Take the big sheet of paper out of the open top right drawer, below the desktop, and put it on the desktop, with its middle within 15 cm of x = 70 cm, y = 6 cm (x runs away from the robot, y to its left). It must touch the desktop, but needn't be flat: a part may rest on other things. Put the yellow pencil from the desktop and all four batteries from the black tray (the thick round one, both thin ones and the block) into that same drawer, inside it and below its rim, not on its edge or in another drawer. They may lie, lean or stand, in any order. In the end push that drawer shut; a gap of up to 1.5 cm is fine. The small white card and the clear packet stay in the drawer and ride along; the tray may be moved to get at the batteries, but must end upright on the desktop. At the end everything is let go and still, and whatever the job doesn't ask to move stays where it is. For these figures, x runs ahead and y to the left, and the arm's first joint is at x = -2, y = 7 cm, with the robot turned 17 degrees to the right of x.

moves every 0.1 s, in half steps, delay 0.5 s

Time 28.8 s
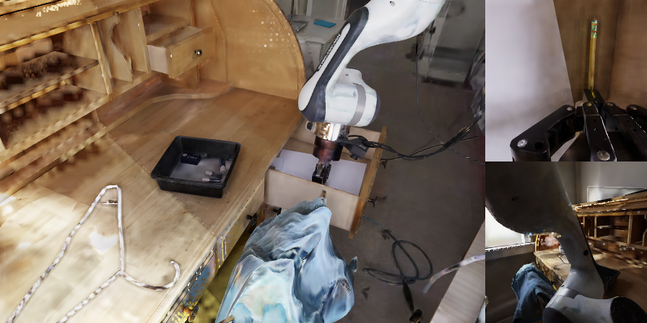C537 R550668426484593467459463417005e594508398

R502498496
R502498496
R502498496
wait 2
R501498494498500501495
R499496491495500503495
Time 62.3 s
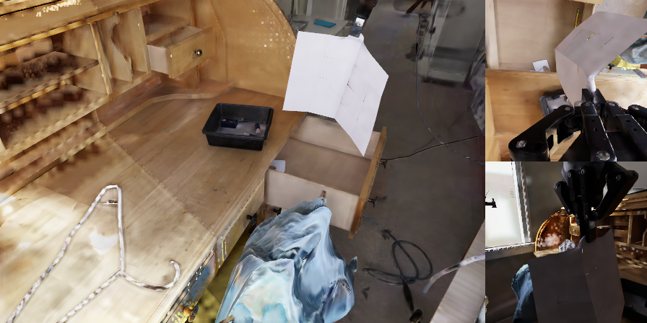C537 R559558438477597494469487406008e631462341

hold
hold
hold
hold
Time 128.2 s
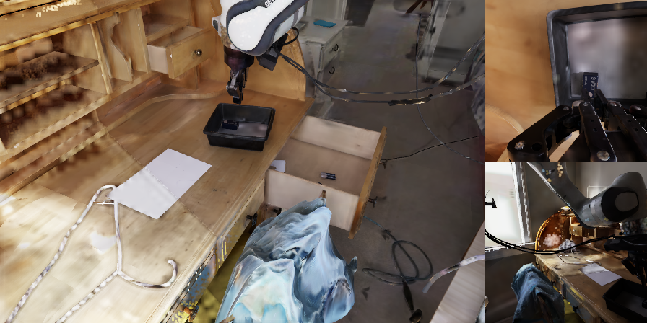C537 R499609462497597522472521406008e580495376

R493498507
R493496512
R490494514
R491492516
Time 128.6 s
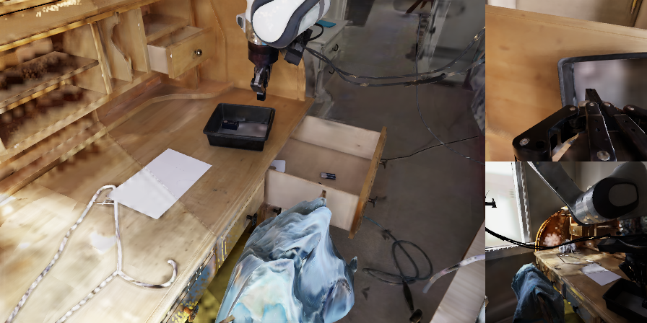C537 R512608461500598519470518406000e586488375

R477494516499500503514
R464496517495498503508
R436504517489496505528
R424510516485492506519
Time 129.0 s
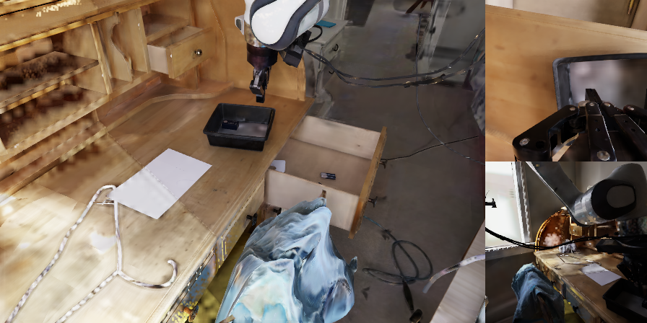C537 R512609460500598519470518406000e586488375

R419514516482490505519
R436516517485490503510
R449526518488490503514
R458532514489490502513
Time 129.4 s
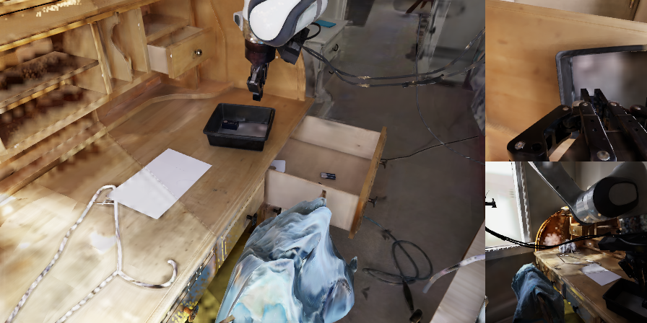C537 R509607461498598519469517406011e586489375

R465534512491490501513
R470532509493492500507
R473526506493492500500
R476522504493492500500
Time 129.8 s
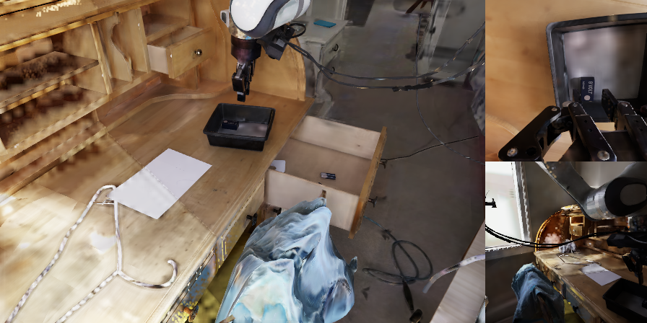C537 R500607462495599513470511405031e583494379

R479520505493492500500
R479520505493492500500
R482520505493492500500
R485516503493494500500
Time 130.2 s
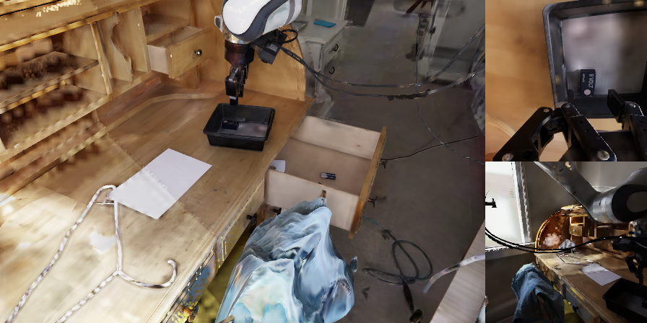C537 R495611464493599511471508405044e581500382

R489512502494494499500
R493508500494494499500
R494506499494494499500
R496504498494494499500
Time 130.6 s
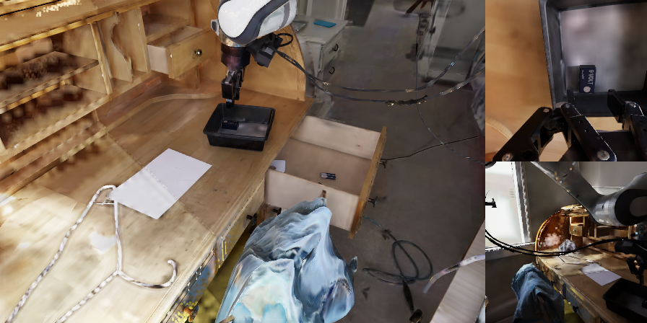C537 R493613464492599509472507404044e579504383

R496506498494494499500
R497506499497494499500
R498504501
hold
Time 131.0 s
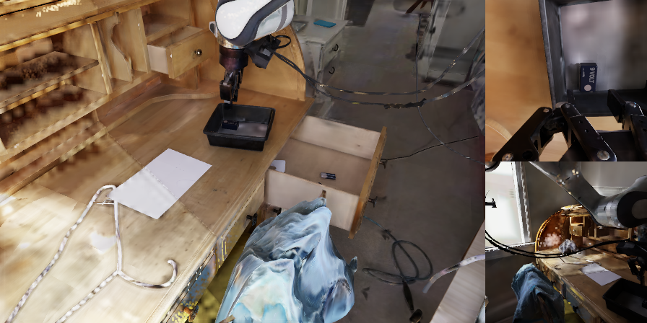C537 R492614465492599509472506404044e579506384

hold
hold
hold
hold
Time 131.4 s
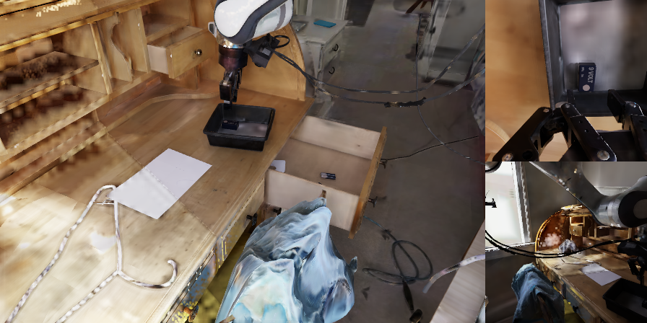C537 R491615465492599507474504404044e579507385

R504506495499502498500
R506514491501504497500
R506534491
R506550491502506499500
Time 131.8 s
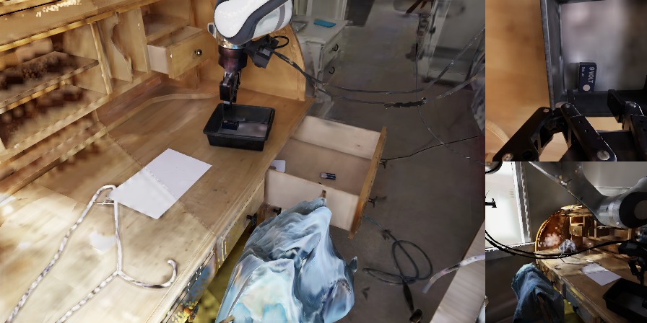C537 R491615465492599506475504403044e578507385

R504548492503506498500
R501546497504506499500
R497540499506506501500
R495534503506506501500
R495530503506506501500
R493524504506506501500
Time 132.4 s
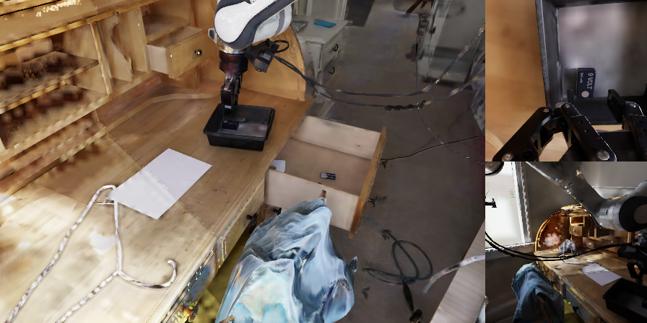C537 R492619464493600505475503403044e578509386

R492520506506506501500
R491520508506506501500
R491520508507506503500
R490520510507506503500
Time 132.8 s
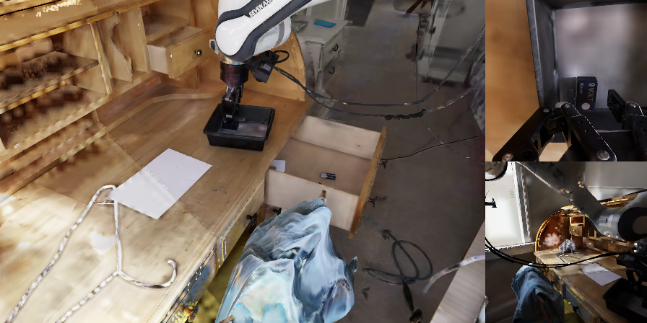C537 R493625463494600504475503403044e577511387

R491516508506506501500
R491510508506506501500
R491504508506506501500
R493502507506506501500
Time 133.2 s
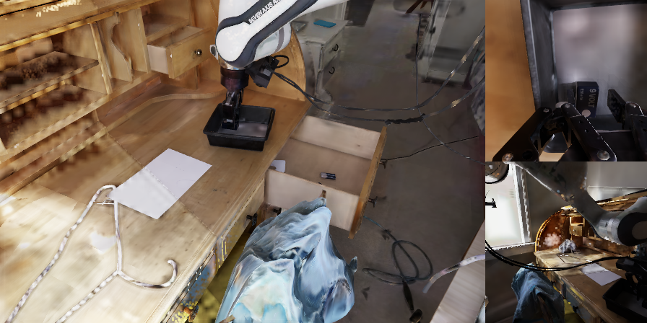C537 R493628463494600504475503403044e576513387

R492502506506506501500
R493502504506506501500
R493502504506506501500
R498502504504504499500
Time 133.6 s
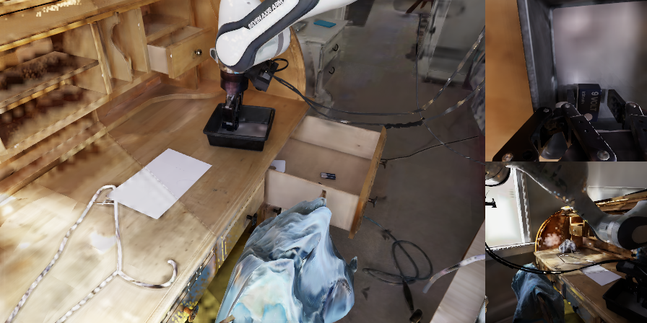C537 R493630463494600504475503403044e576514387

hold
hold
R504500502
R504500502
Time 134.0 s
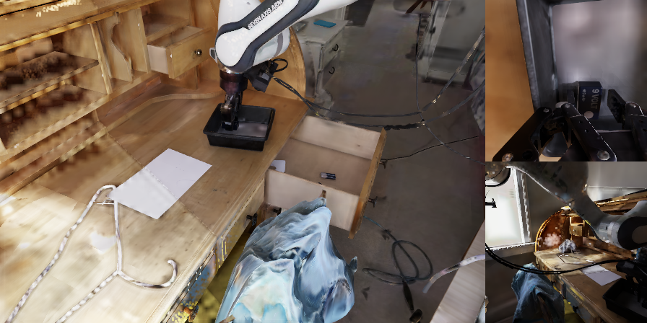C537 R492630464493600505473503404044e576515387

hold
hold
R502500499500500500460
R502500499500500500460
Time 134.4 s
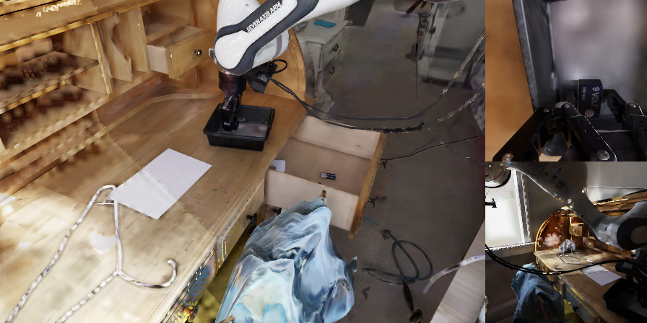C537 R491630464493600507472505404044e575515387

R502500499500500500460
R502500499500500500469
R502500499500500500473
R502500499500500500473
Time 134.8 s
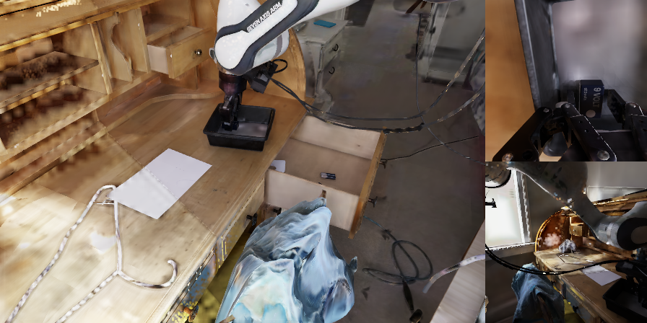C537 R491630464493600507472505404042e575515387

R502500499500500500473
hold
hold
hold
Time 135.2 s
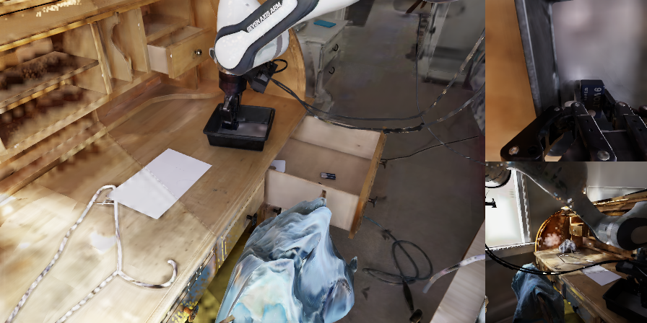C537 R491630464493600507472505404026e575515387

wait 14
R504480495
R504460495
R507412493
R510368493
R547356490
R581360488498502497490
R609404489497502495490
R620442491497502495490
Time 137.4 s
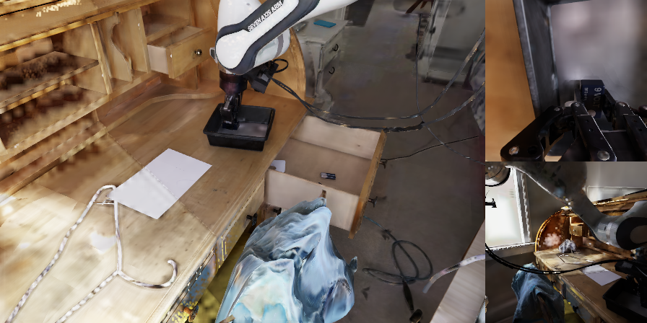C537 R492629464493600507472505404026e576513386

R620472491495500496490
R590486494
R581486498500498500490
R580484501
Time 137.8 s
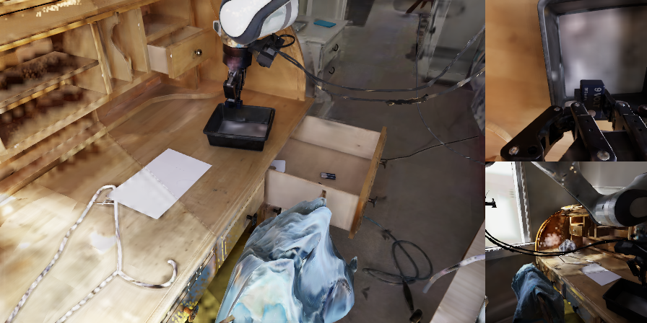C537 R494613464492599508471506404026e580503384

R587480504501498502490
R572478507
R575476507499498503490
R578476508499498503490
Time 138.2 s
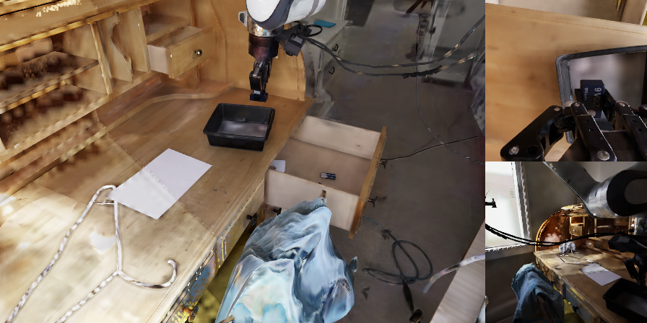C537 R513608463496600506467504406026e589491381

R586478509499500503490
R569478509
R570480511
R572482509499500506490
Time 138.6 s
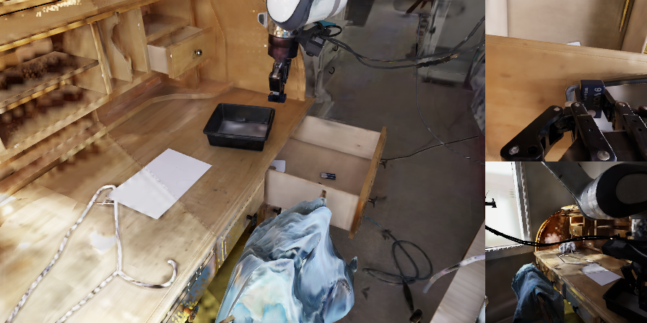C537 R525608463497600505466504406026e594486379

R580484511
R566484511499500506490
R565496514499500506490
R563508515499502506490
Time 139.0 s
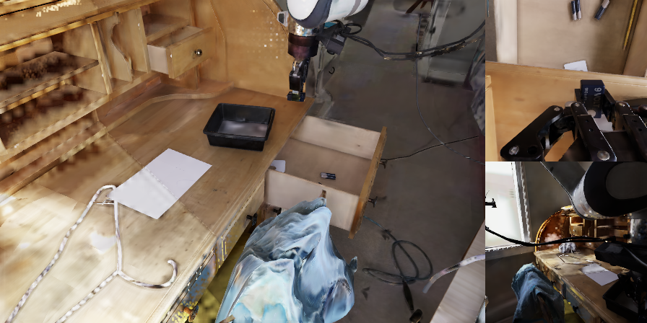C537 R538608463499600505465504406026e599482378

R569520516499502506490
R553516517499502506490
R545528520499502506490
R536542524500502507490
